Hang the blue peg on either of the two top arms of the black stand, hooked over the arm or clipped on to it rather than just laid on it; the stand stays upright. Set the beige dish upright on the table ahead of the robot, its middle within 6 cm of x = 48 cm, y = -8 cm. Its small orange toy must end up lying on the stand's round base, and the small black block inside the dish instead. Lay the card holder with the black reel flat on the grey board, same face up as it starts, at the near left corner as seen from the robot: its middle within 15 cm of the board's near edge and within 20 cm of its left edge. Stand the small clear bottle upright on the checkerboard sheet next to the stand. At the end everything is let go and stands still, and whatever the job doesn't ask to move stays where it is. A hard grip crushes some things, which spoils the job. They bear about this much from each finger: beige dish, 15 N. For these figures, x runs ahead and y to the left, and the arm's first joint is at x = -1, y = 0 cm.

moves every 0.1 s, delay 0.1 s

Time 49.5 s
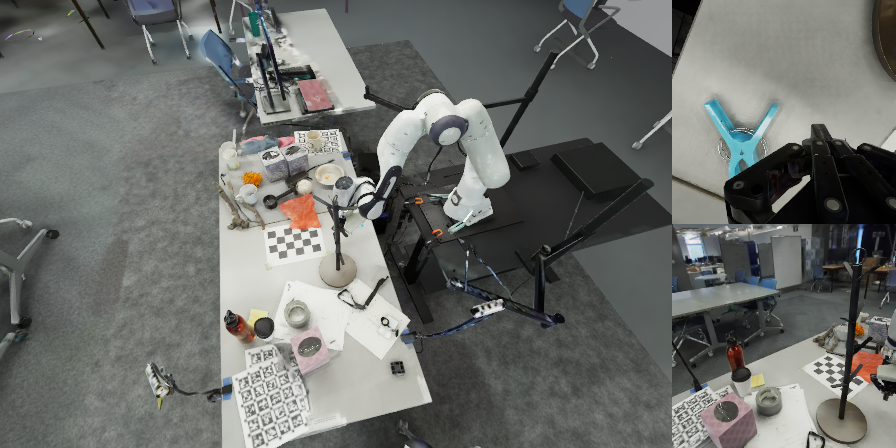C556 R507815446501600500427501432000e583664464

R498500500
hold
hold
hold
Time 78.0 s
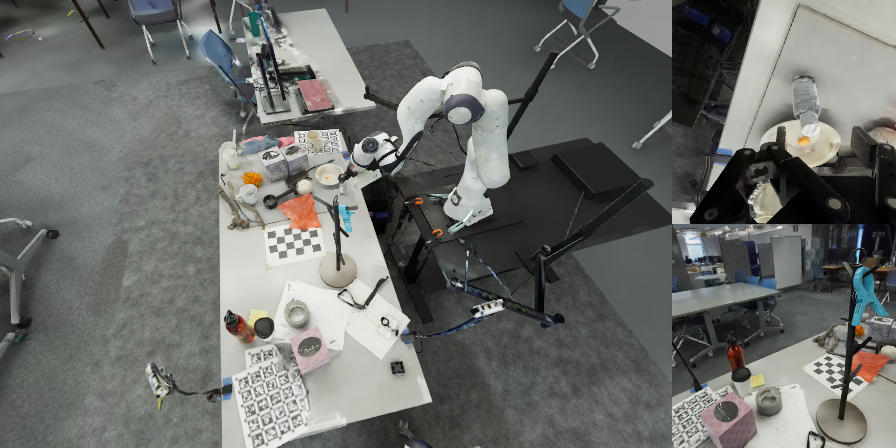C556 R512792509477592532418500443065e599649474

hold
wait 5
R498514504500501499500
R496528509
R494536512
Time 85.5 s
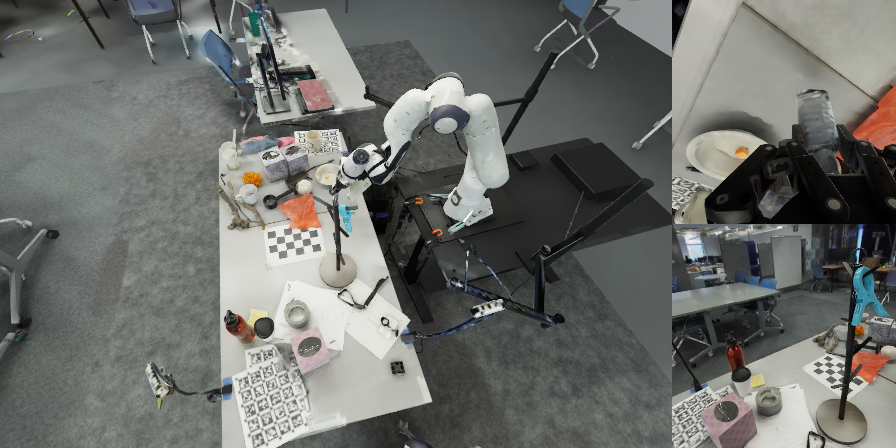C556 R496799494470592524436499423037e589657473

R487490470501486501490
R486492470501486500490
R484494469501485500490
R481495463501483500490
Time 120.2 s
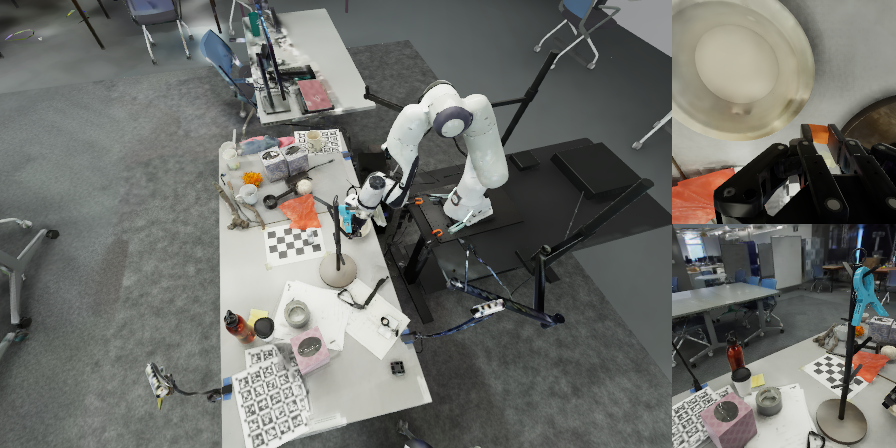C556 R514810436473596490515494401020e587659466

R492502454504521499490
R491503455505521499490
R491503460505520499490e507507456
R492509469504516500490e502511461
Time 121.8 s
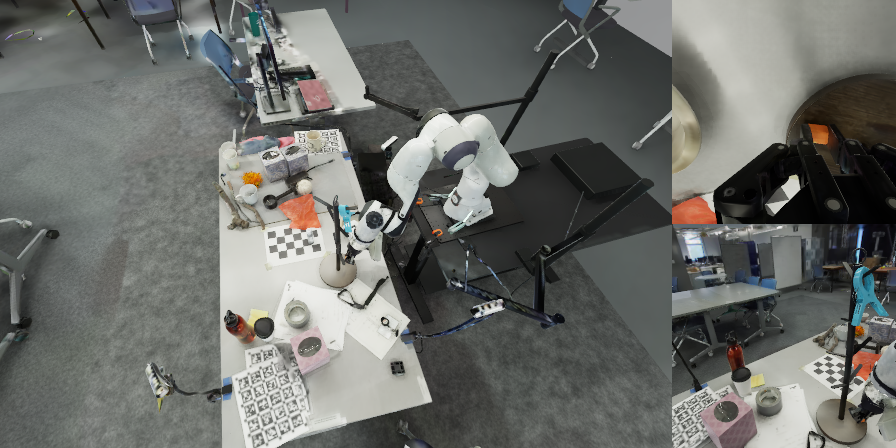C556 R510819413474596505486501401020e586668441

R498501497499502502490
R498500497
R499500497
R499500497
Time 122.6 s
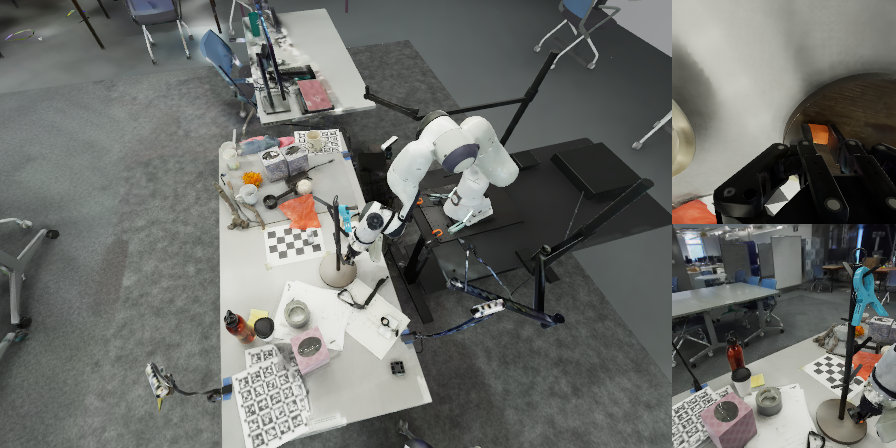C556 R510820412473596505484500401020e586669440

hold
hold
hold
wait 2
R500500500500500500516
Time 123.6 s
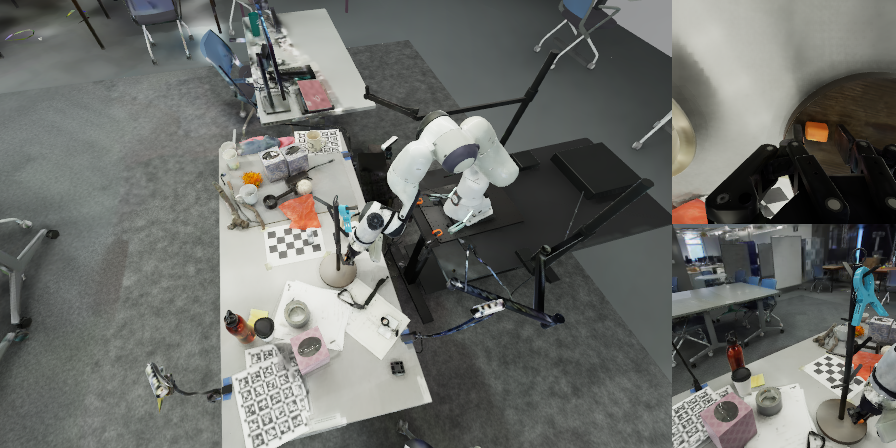C556 R510820413472596505484500401036e586669440

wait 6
R505483498
R511465496
R517459484500495500500
R524457476500489499500
R530467469502483498500
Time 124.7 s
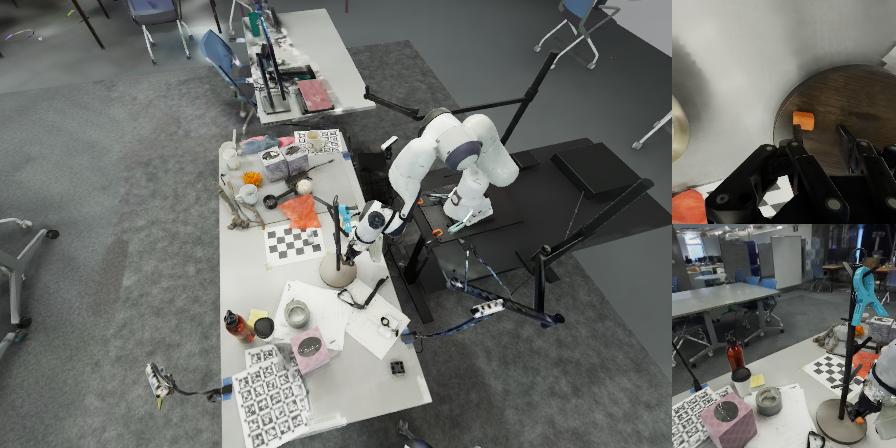C556 R510814408471596502486498401036e588666440

R532478467503479498500
R527487476503482498500
R524492476503481499500
R523493473503480499500
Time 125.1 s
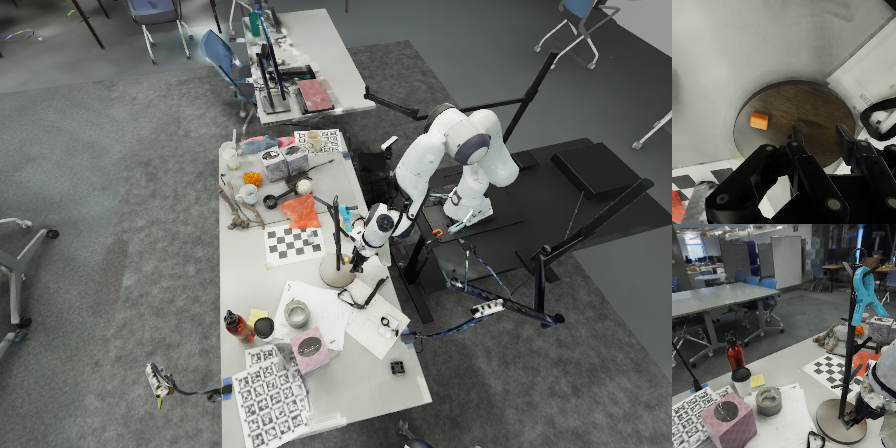C556 R516809396471596497503498400036e592662440

R520493475503481499500
R519492469502480500500
R518492466502479500500
R514492470502481501500
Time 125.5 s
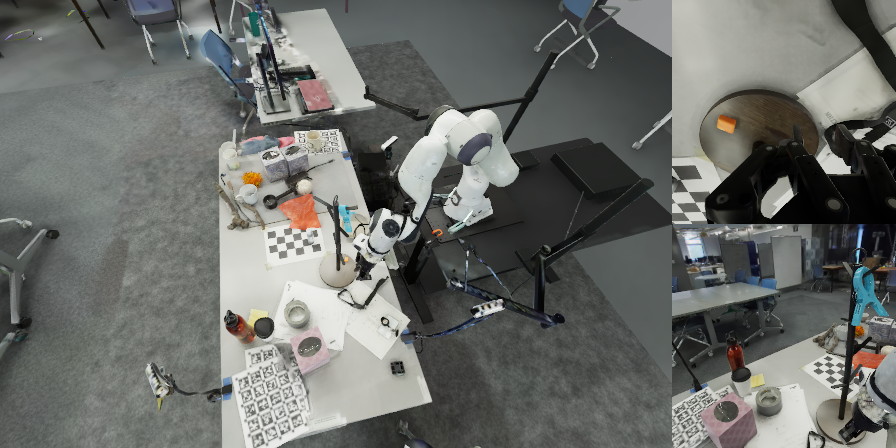C556 R521809387472596493520498402036e592662439

R514493467502480501500
R514494464502479501500
R512496468502481501500
R513497466502480501500
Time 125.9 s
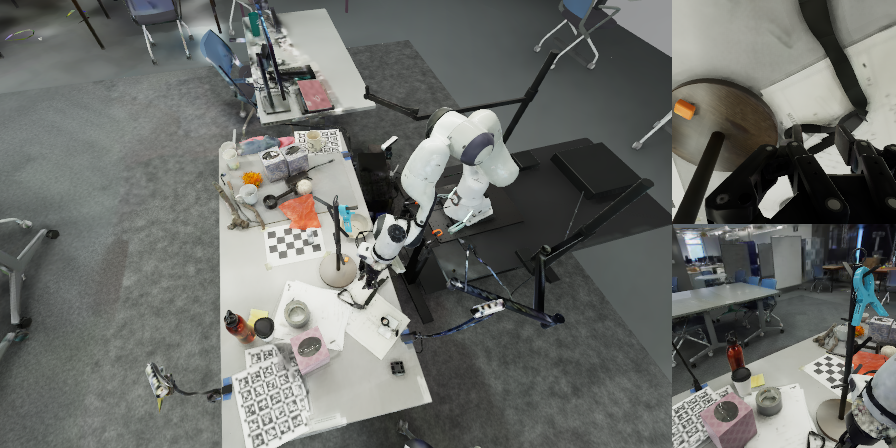C556 R526807376473595487538498407036e593662438

R513499464503479501500
R511500469503481500500
R511500466502480500538
R512500464502479500538
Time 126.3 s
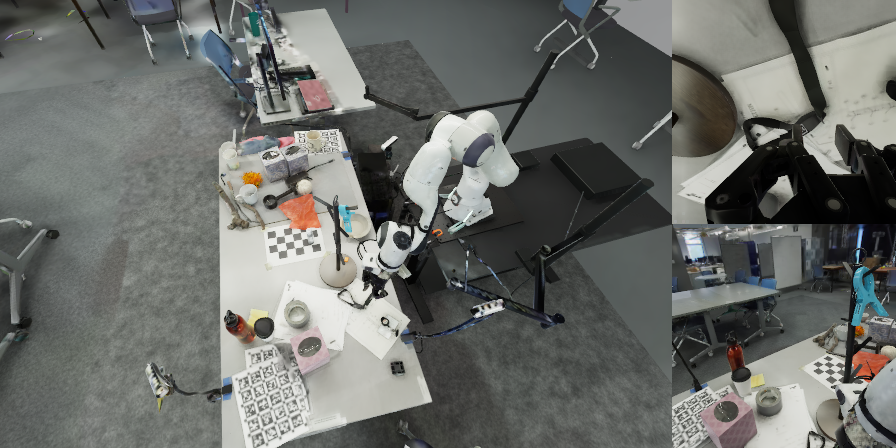C556 R531806364474595482554499416037e592663436

R509501470502481500535
R511501467501480501526
R512501464501479501517
R511501469501481501508
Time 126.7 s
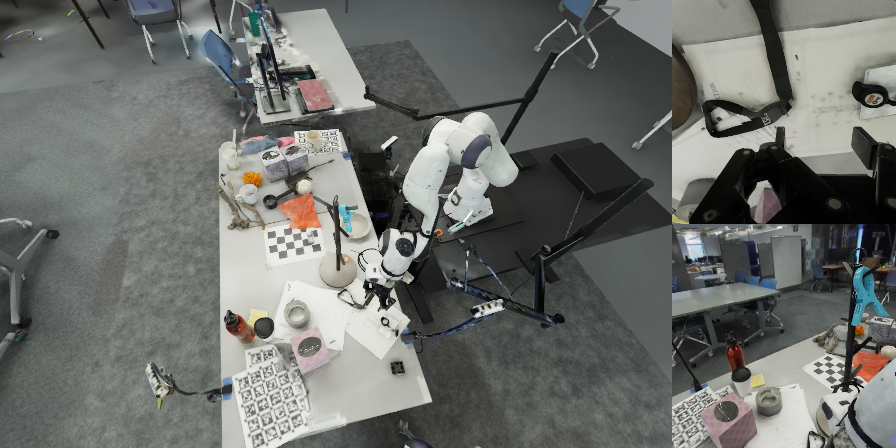C556 R535806353477595477568499427070e590666435

R512500466501480500500
R513500464500479500500
R510500468500481500500
R511501466500481500500
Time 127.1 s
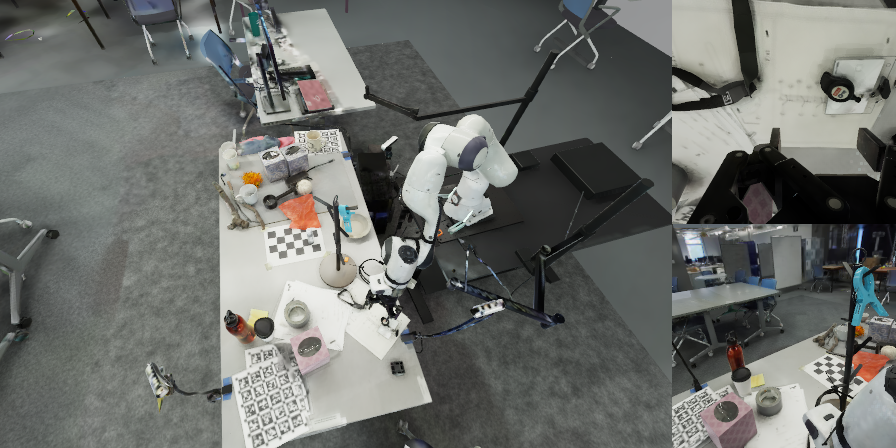C556 R540805342481594472581499441074e588669435

R513501463500479501500
R512501467500481501500
R514500464500480500500
R515500462500479500500
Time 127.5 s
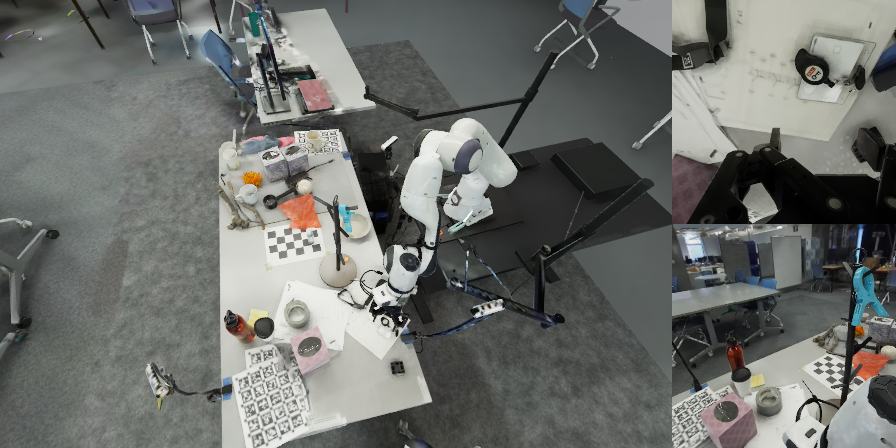C556 R544805332485594468590499456074e585674434

R512500466500481500500e490519496
R513500464500481500500
R513501465500481500500
R514501466500482500500
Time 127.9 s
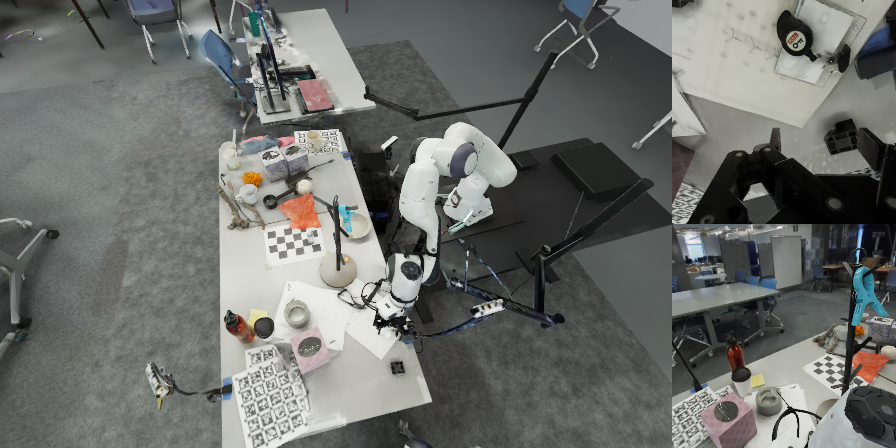C556 R549805322490593465596500473074e583679432

R510501475500486499500
R509501478501488499500
R508501481501489499500
R508499482501490498500
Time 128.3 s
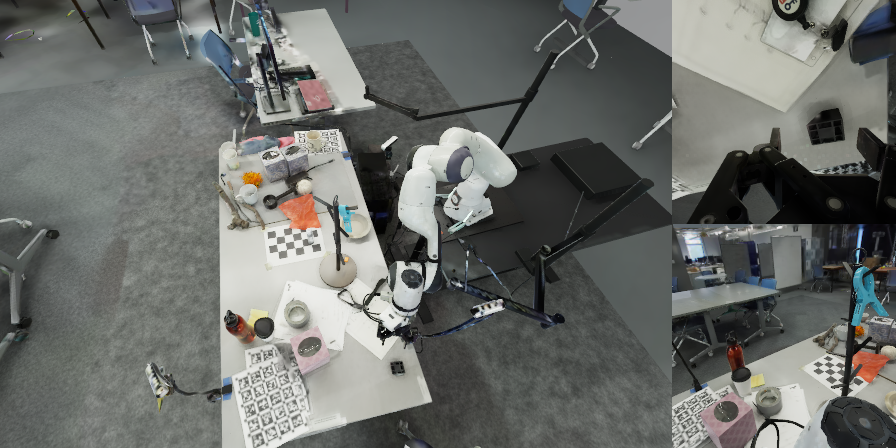C556 R552805314494593463599501486074e581684430

R509499484501491498500
R508499486501491498500
R507499488501492499500
R507499489501492499500
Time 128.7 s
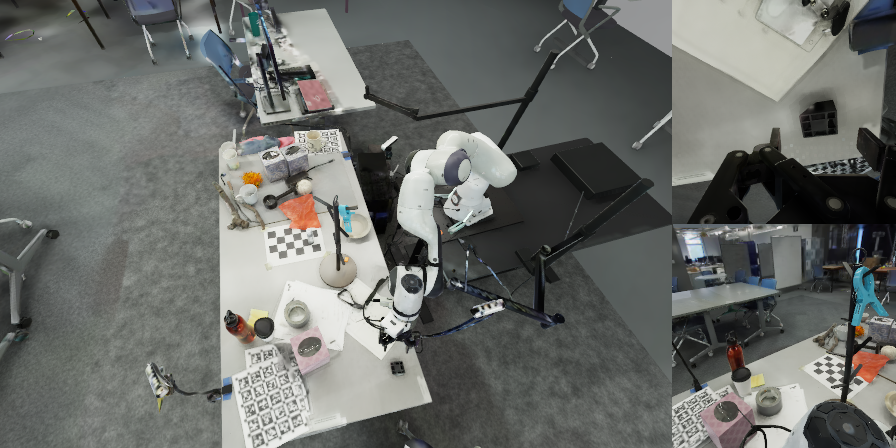C556 R553805310496592462600501492074e580687429

R507499489501493498500
R508499489501493498500
R507498492501494498500
R506498494501495498500
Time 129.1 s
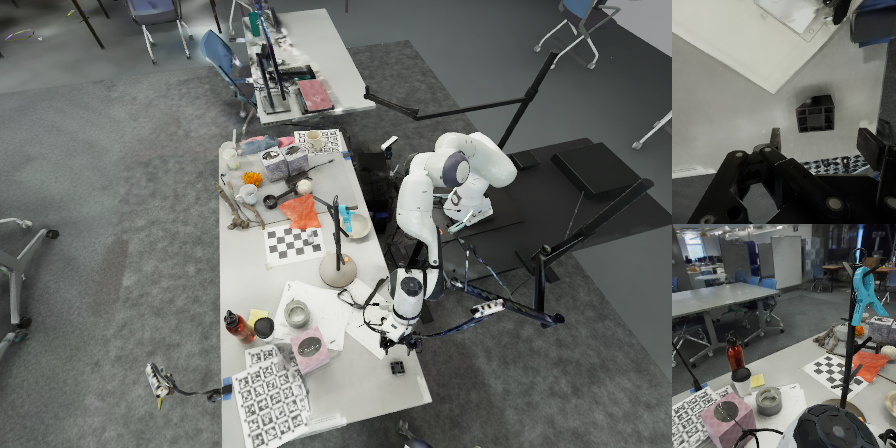C556 R554805307498592461600501497074e580689428

R505498497501496498500
R504498498502497499500
R504498499502497499500
R504498499502497499500
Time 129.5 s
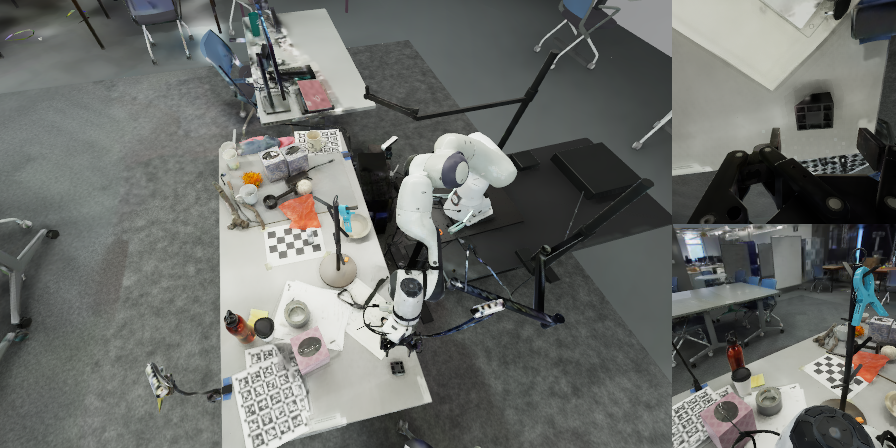C556 R554806306498592461600501498074e580689428

R504498499501497499500
R503498499
hold
hold
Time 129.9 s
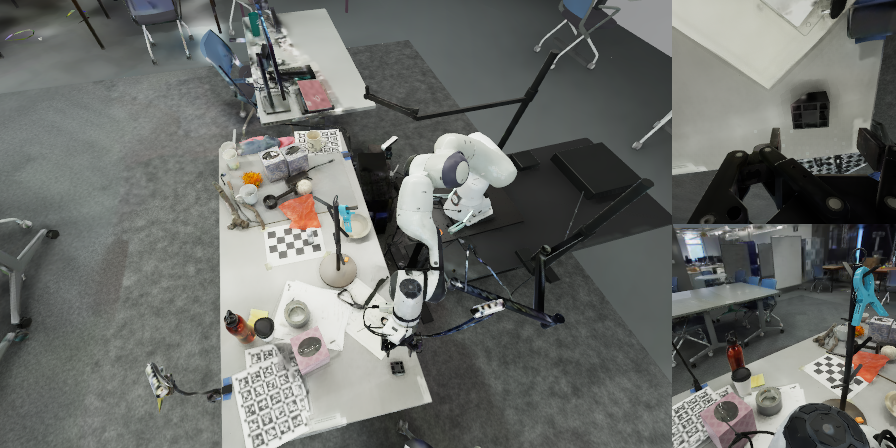C556 R555805306500592462600500500074e580689428

hold
hold
R500512495500495500500
R500524489500490500500
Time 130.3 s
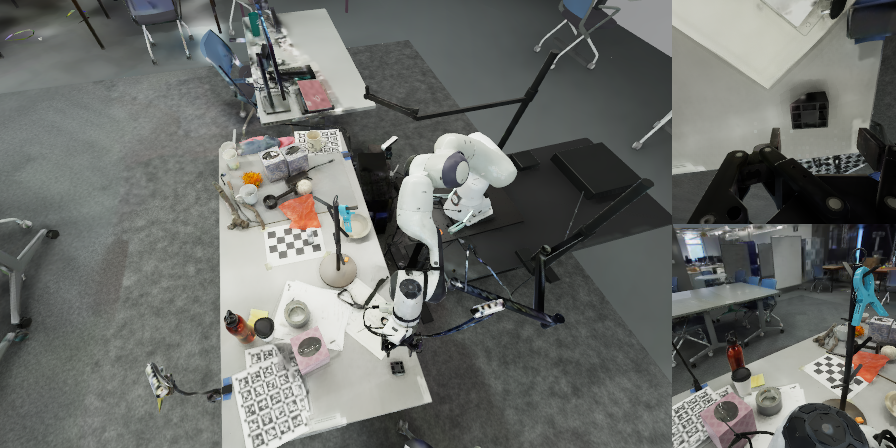C556 R555805306501593462600500502074e580690428

R500533484500487500500
R500539479499487499500
R500538479499492499500
R500534480498496499500
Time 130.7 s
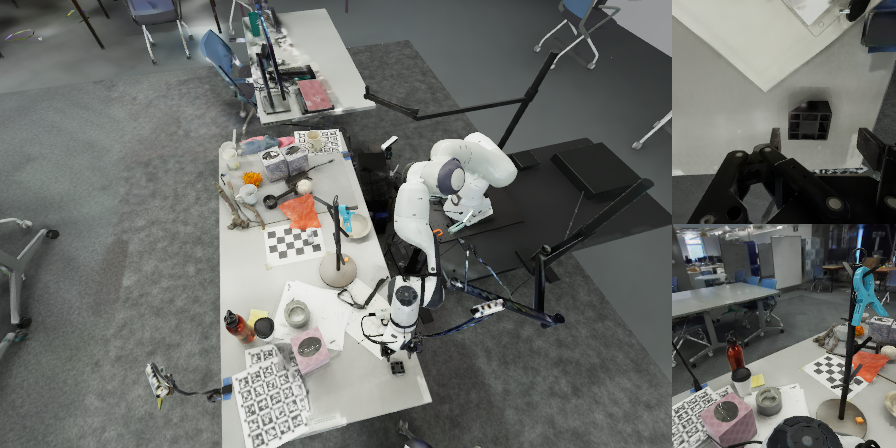C556 R556813304505593464599500514074e579697426

R499526483
R498519487
R496514490
R495511492
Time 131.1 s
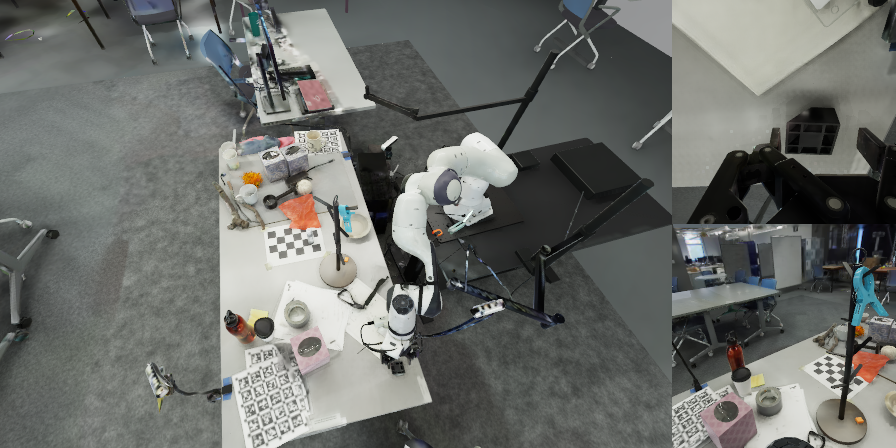C556 R557821300507593463599499516074e579706423

R495508494
R496505496
R496504498
R496503499
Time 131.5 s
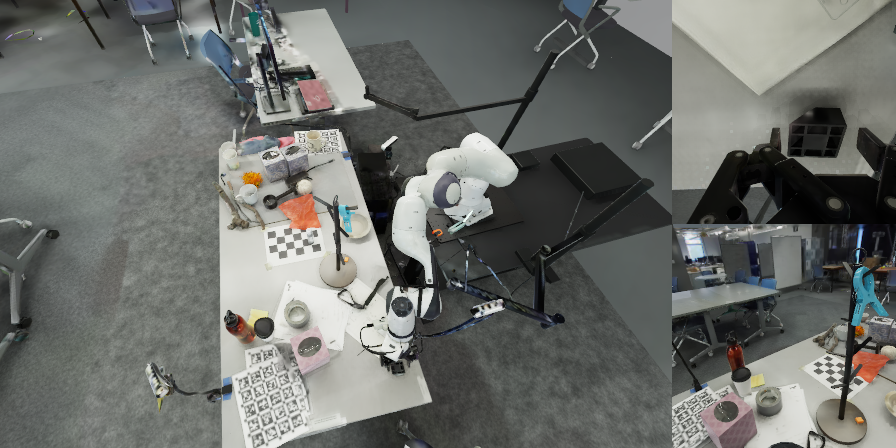C556 R557822298507592463599499516074e579708421

R496502499500500501460
R497502499500500501460
R497502500500500501460
R498502500500500501460
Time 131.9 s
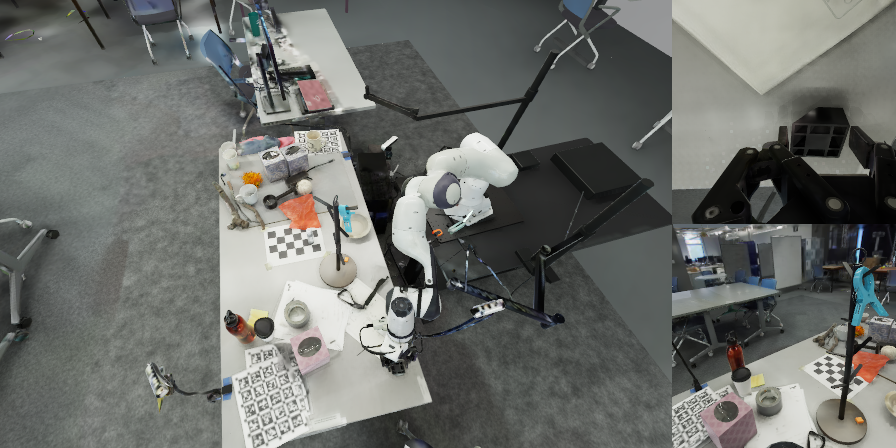C556 R556822298507592463599499516057e579709421

R499502500501500501460
R499502500501500501460
R499502501501500501460
R500502501500500500460
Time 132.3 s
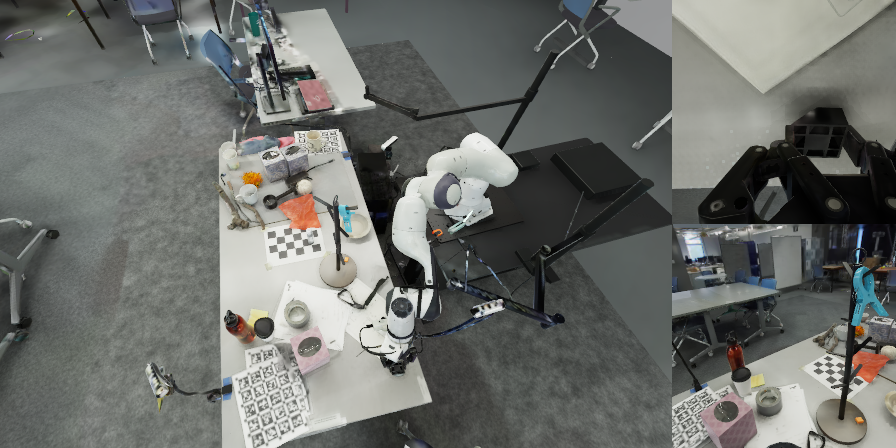C556 R556822297507593463599500516050e579709421

R500502502
R500502502
R500502502
R500502502
R500492502
R500482502
R500472502
R500462502
R501464502
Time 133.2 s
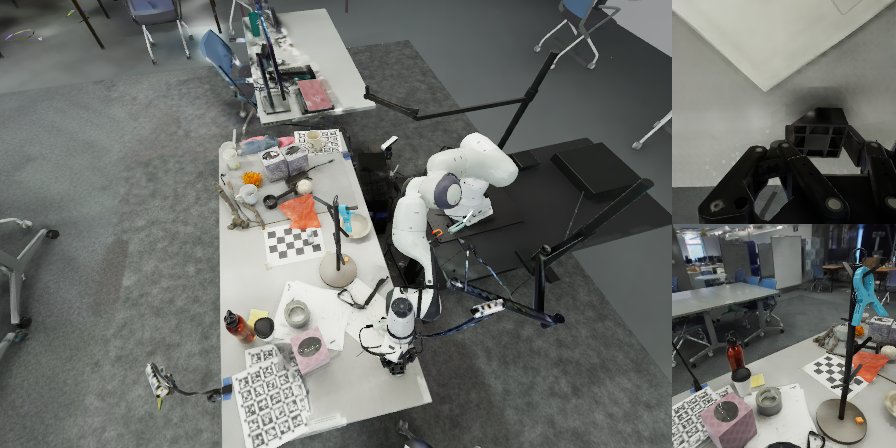C556 R556821297506593463599500516050e580708421

R503470504
R506478506
R508484507
R509486506
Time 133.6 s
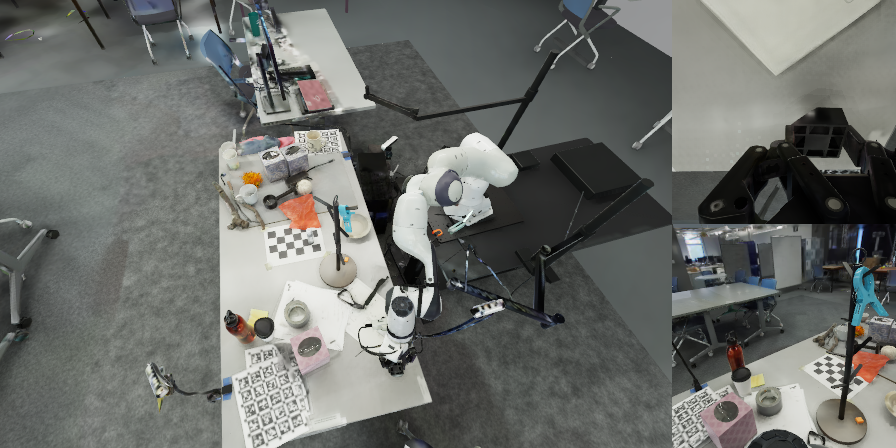C556 R554817296505593463599501517050e580706422

R508486506
R507486505
R506490505
R505495504
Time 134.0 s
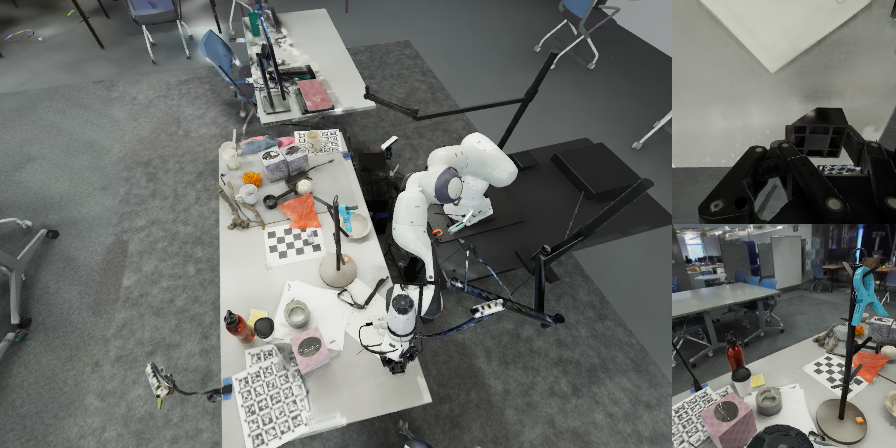C556 R555814297506592462599501517050e579704423

R504499502
R502502500
R500502498
R499502498
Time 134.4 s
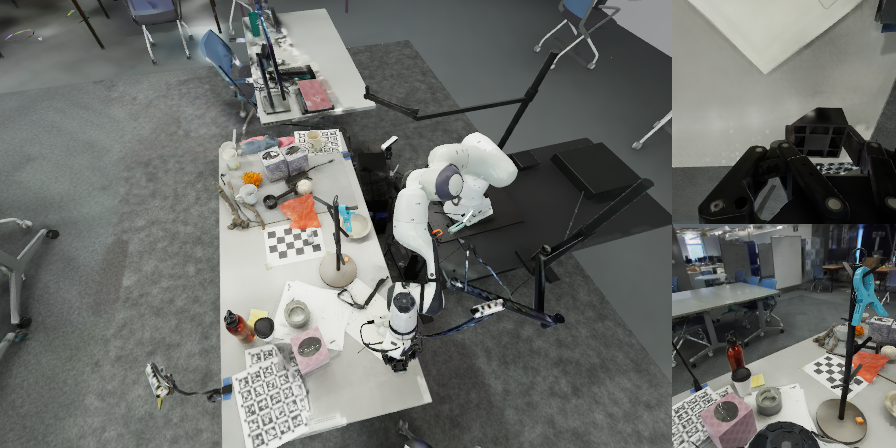C556 R557813298507593463599499517050e579701424

R498502498
R498501498
R498502498
R498502498
R498502498
R498501498
R498501498
R498501498
R498501497
R498501497
R499501497
R500502498
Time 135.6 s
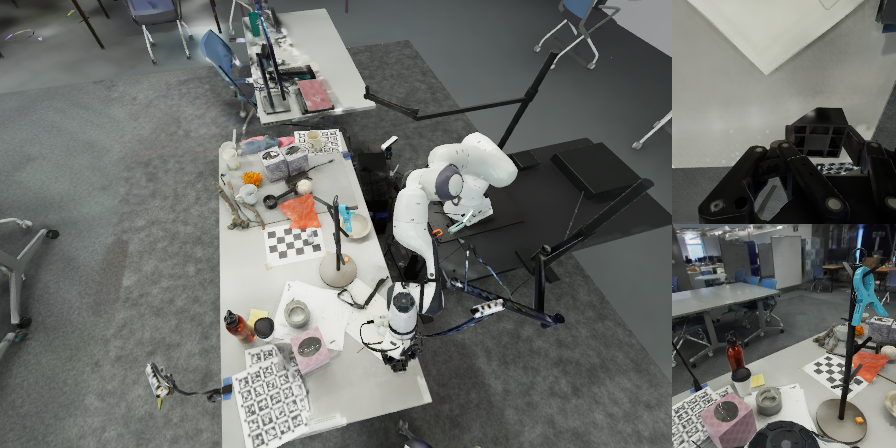C556 R556813298507593463599499516050e579702424

R501502498
R501501498
R501500498
hold
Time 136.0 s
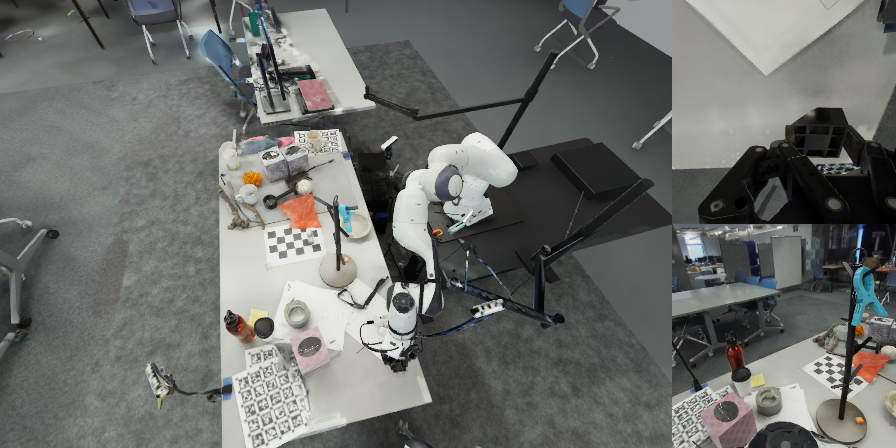C556 R556813298507593463599499516050e579702424

hold
hold
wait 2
R496500515500505500490
R492499530500510500490
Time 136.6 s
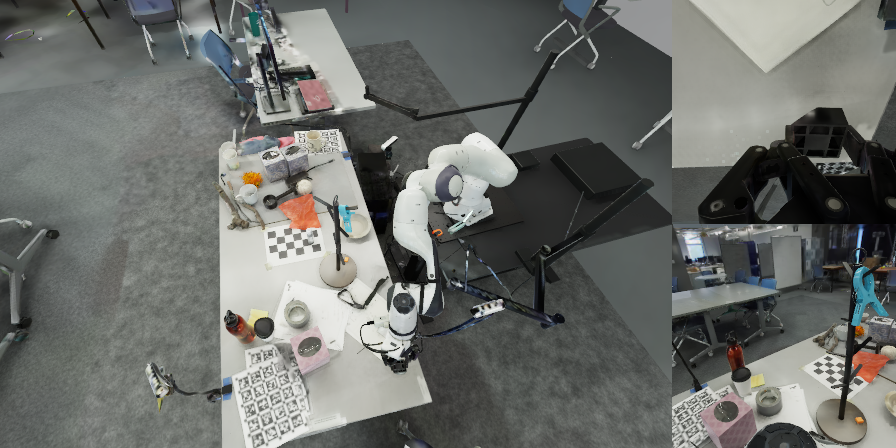C556 R556813298507593463599499516050e579702424

R490498543499515499490
R493495542500512499490
R495491549500513500490
R496489553501514500490
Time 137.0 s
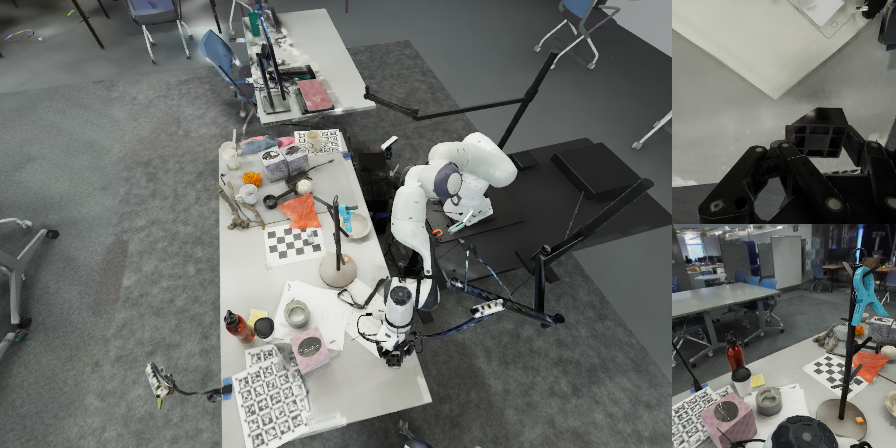C556 R552815304503592461600498504050e578699426

R496489559501516500490
R500489551501513500490
R500489553501513500490
R501489554500514499490
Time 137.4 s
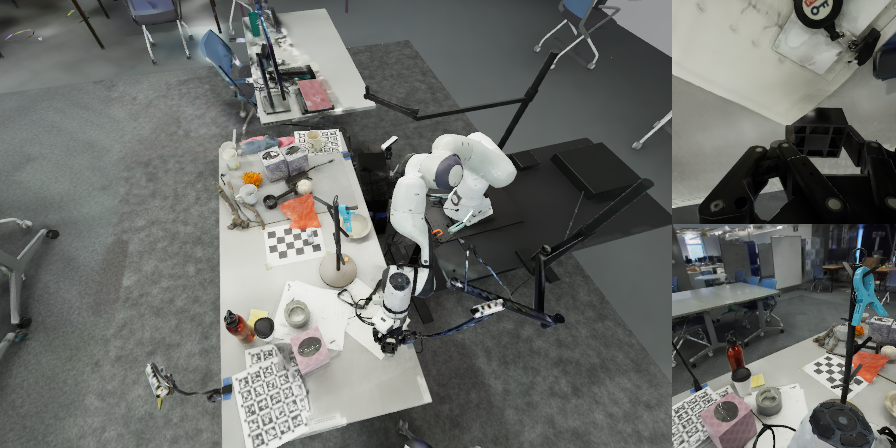C556 R548814315498592460599497489050e577692431

R500489559500516499490
R502490550500512499490
R502490552501513499490
R502489553500514498490
